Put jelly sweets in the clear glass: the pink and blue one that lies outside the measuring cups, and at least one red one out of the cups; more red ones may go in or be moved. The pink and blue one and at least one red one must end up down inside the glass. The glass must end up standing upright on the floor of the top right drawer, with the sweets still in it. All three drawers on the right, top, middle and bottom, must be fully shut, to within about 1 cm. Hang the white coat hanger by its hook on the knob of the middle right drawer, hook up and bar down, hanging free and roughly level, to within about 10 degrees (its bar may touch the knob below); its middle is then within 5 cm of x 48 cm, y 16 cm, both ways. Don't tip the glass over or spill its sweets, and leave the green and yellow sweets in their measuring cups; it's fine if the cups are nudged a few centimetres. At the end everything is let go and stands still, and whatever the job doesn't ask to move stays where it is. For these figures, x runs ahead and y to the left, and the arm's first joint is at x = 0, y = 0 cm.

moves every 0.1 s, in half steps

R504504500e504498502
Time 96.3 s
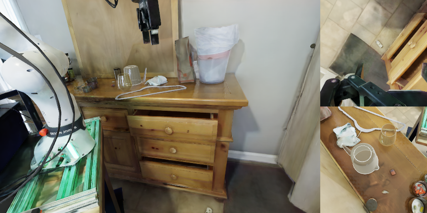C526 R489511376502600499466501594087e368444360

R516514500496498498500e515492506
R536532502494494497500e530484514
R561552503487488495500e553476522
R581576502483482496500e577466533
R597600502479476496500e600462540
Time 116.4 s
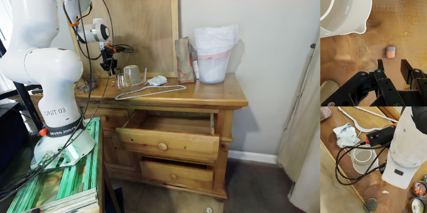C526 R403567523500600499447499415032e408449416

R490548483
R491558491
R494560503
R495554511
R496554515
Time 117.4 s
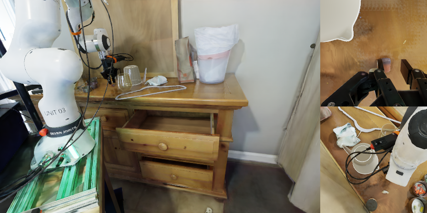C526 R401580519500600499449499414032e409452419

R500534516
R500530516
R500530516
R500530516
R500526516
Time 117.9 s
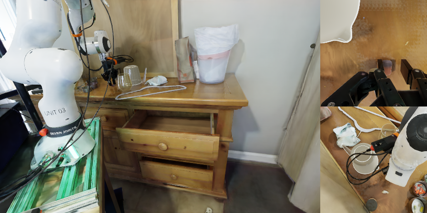C526 R401583519500600499449499414032e409453420

R500522516
R500518516
R500516516
R502514514502504500468
R501512512500502500468
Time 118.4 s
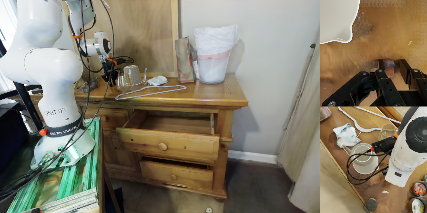C526 R401585520500600500448500415024e409454422

R501506510500502500471
R501504508500500500480
R501504506500500500485
R498504504500500500485
R498504502500500500485
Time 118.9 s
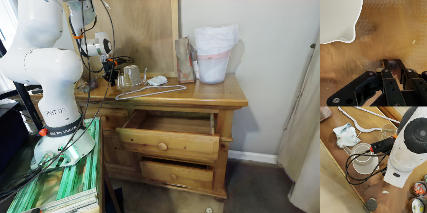C526 R401585521500600500447500415015e409454422

R498504500
R498504498
R498504498
R498504498
R498504498
R498504498
R498504498
R498504498
R498504498
R498504498
R498504498
R498504498
R498504498
R498504498
R498504498
R498504498
R498504498
R498480498
R498454498
R503418490498504500490
R508384481498510500490
R520360451496524500490
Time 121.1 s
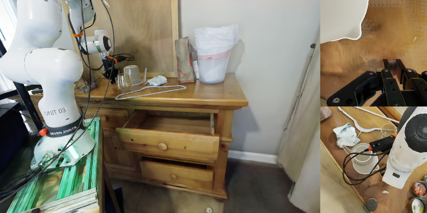C526 R402579523501600501445501416015e409453420

R531346424494536501490
R527380424494530501490
R535388407496534500490
R542394396496540502490
R556392384496546502490
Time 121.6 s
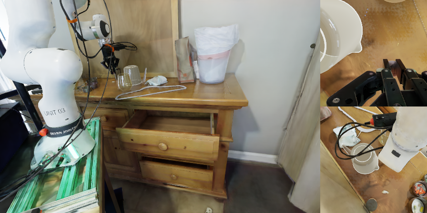C526 R409561516502600500429501430015e408445407

R570388379498550502490
R550412399498536502490
R548436401498532504490
R545458406498532504490
R545472410498532504490
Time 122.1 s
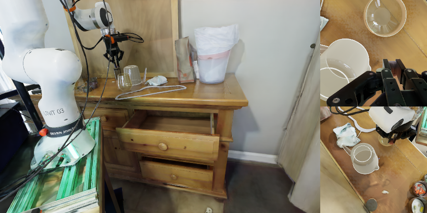C526 R422549504503600500414502448015e407439393

R544482418498528504490
R537488427499524506490
R526492436501520506490
R520494445501516506490
R512492452502514504490
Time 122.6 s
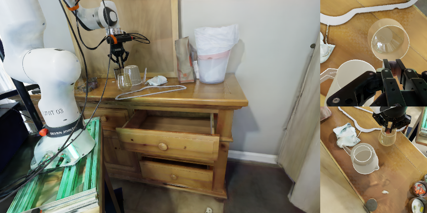C526 R430550496502600498408501460015e407438389

R509492459502512504490
R506490463504510503490
R506490465504510503490
R508490465504510503490
R506488467504510503490
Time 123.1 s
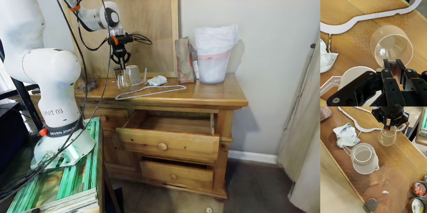C526 R433551494501600498407501464015e407438387

R502486469504506503490
R497486472502504504490
R493484475
R491484477
R491484477
R491484477
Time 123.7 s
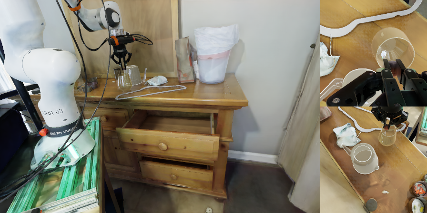C526 R434552493501600499406501466015e407438387

R491484477
R494488483
R495492489
R495498495
hold
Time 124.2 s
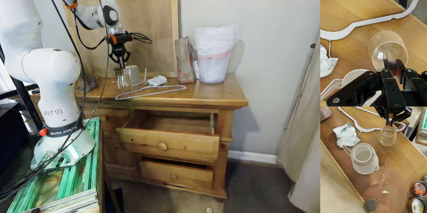C526 R433549490500600500405500468015e405437382

hold
R500504504
R502502504
R500502504
R500502504
R500502504
R500502504
R500502504
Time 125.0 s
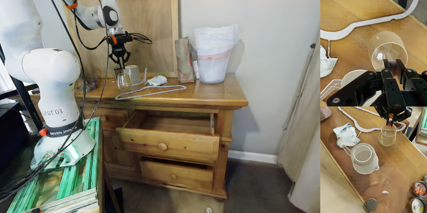C526 R433550489500600500406500467015e405437382

R500500504
R500498504
R500498504
R500498504
hold
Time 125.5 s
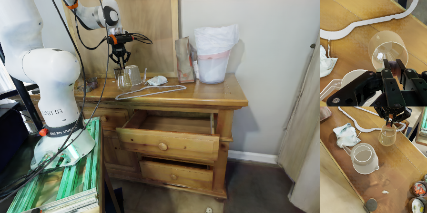C526 R433550490500600500406500467015e406437383

hold
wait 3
R496520500
R494542501
R494560501
R496566502
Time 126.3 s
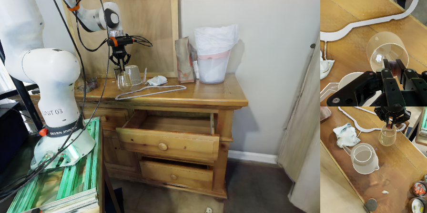C526 R432554490499600498406498466015e407437386

R498558504
R500550502506502497490
R500540502506502497490
R502534500507502495490
R502524500505502495490
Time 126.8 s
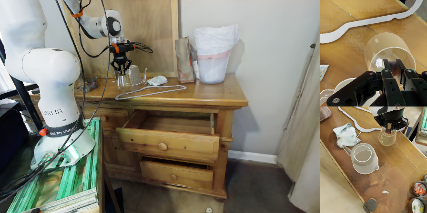C526 R432561490498600497406497466015e408438390

R502522500505502495490
R504520500505502495490
R504524500505502495490
R504524500505502495490
R504526500505502495490
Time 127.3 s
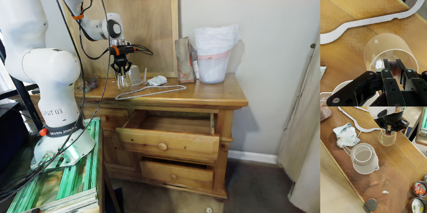C526 R432565490498600497406497466015e409439392

R504520500505502495490
R504516498505502495490
R504510498505502495514
R504506498507502495509
R504506498507502495509
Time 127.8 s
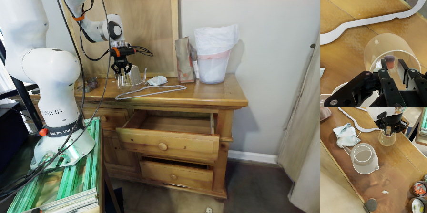C526 R432566491497600497406497466022e409439393

R504506498505502495500
R503504496503502496500
R503500496
R503496496
R503494496
